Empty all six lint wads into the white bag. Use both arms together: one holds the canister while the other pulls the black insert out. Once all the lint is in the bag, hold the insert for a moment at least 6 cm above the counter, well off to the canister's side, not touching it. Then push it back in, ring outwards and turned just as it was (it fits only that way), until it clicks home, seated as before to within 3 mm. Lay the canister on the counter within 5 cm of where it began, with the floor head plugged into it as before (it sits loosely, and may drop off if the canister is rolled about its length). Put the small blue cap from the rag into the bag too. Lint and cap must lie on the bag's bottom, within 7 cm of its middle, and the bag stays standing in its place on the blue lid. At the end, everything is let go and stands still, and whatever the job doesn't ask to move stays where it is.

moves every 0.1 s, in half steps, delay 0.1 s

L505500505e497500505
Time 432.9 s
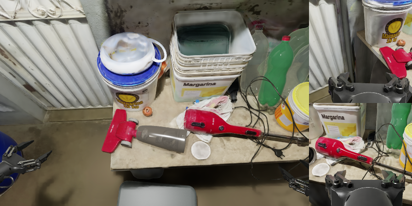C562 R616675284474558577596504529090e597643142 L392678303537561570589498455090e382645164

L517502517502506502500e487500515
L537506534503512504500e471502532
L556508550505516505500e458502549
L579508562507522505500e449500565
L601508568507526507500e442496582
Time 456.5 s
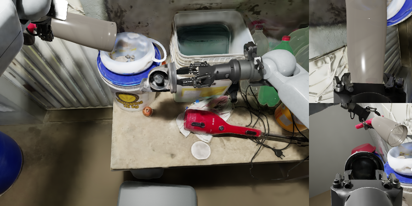C562 R511623339401516495502537593056e623604258 L416608382473575561482558421074e423545247

R500500500500500500533 L496504499502500498490
R500500500500500500533 L494508499501500494490
R500500500500500500533 L487520496501500485490
R500500500500500500533 L485528495504500479490e433520490
R500500500500500500533 L478536494505500475490e420526485
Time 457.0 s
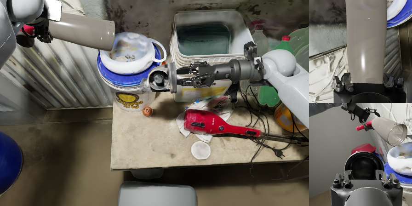C562 R511623339401516495502537593056e623604258 L413611381479575562488561422074e416547246

R500500500500500500533 L482540493505502471490
R500500500500500500533 L486536492505502473490
R500500500500500500533 L482534493503500475490
R500500500500500500533 L493524495503502481490
R500500500500500500533 L496516499502502487490
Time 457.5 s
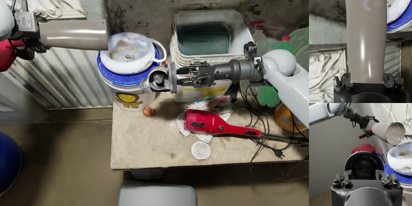C562 R511623339401516495502537593056e623604258 L408619380496576565502565424074e401552243

R500500500500500500533 L504504499
R500500500500500500533 L506500499
R500500500500500500533 L506498501
R500500500500500500533 L506500501
R500500500500500500533 L506500501
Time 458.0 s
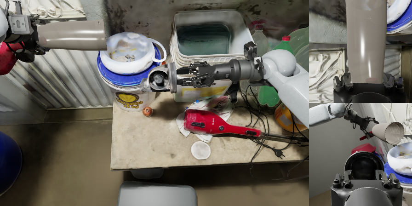C562 R511623339401516495502537593056e623604258 L407620380498576565503565424074e398554242

R500500500500500500533 L506500501
R500500500500500500533 L504500499
R500500500500500500533
R500500500500500500533
R500500500500500500533
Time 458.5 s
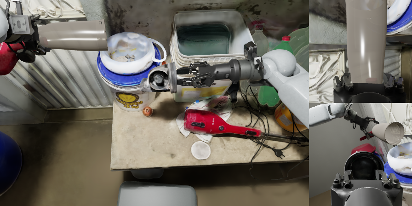C562 R511623339401516495502537593056e623604258 L408620380498576565503565424074e398554241

R500500500500500500533
R500500500500500500533 L502500491
R500500500500500500533 L503500483
R500500500500500500533 L502500459500504498490
R500500500500500500533 L501502441502506498490
R509510494500500500533 L506504415502508498490
R518520488500502500533 L511506398499510496490
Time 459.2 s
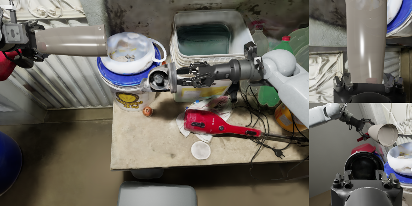C562 R512623339401516495502537593056e624605256 L410619369502575567501567425074e394555230

R540544474500504500533 L521520396499510496490
R556564465500508498533 L528534403499510496490
R569576458498510498533 L547562414497510496490
R573578456498510500533 L559580424498510498490
R573580454498508500533 L570602438498510498490
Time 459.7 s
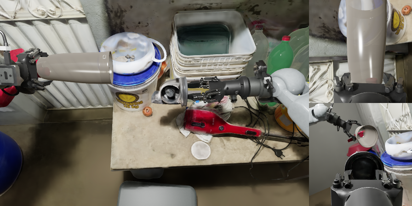C562 R524637331401517501507536593056e631611245 L419628346510574566497567426074e388560213

R572580452496508501533 L572610452498510498490
R573578454498510498533 L574616460496510501490
R573580454498510498533 L573616464496508501490
R570578452498510500533 L577616465496508501490
R570582452498510500533 L579614465496510499490
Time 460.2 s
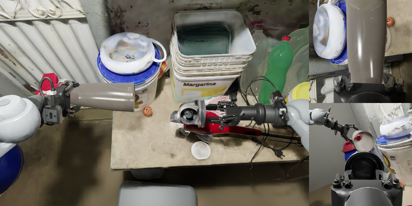C562 R542656319402518508514536592056e637621227 L436654338515573566492568427074e384563219

R566582451496510501533 L581612466496512499490
R564584451496510499533 L582610468496512499490
R560588450498512498533 L587606467496514499490
R558588450498512498533 L589604467495516497490e531508629
R555592447496512499533 L592602468495518495490e547510638
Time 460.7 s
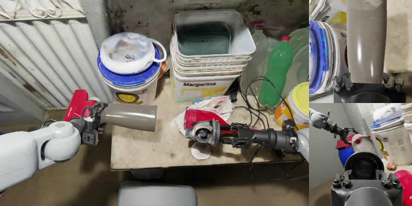C562 R557677307403520516523536591056e638627211 L458679332523573564486568428074e385567245

R553592447498514498533 L592602470495518497490
R544596451498514498533 L592600470495518497490
R535598459496512499533 L590596473495518497490
R510592476496506499533 L576582480497514496490e575540614
R490584490496504499533 L564570484497512496490e579532593
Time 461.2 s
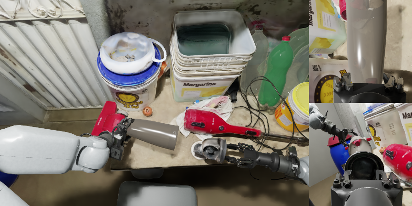C562 R566698298406520526532535588056e637629205 L480701327535573559478567429075e397576275

R479564496496500499533 L540562486497508496490
R481550495494498499533 L525556491497504496490
R489528496496498499533 L511546496497502496490e529530537
R495514495498498498533 L507538497497500496490e528520529
R499506496500498498533 L498526498
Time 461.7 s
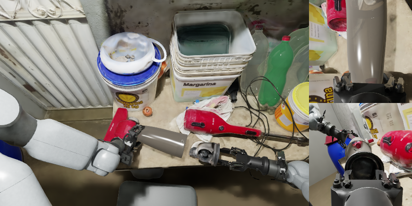C562 R562707298406521526532537587056e638627215 L487713325540572556478567429075e408583289

R499506496500498498533 L496518499
R502504498500500500533 L496514499500500498490
R502504498500500500533 L496514499
R502504498498500500533 L496514499e514500508
R500502498498500500533 L496512499e516498507
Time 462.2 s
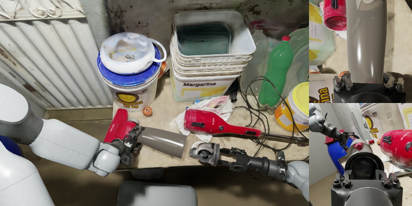C562 R562708298406521526532537587056e638627215 L487716325541572556479567429075e409586291

R500502498500500500533 L494510499
R500500500500500500533 L494506499
R500500500500500500533 L496504499
R500500500500500500533 L496504499
R500500500500500500533 L496504499
R500500500500500500533 L498504498
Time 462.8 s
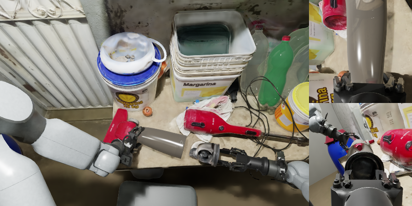C562 R562708298406521526532537587056e638627215 L487717325540572556478567429075e411585292

R500500500500500500533
R500500500500500500533
R500500500500500500533
R484500503500500500533
R469502506500502500533
R439502510500500500533
R419504513500500500533
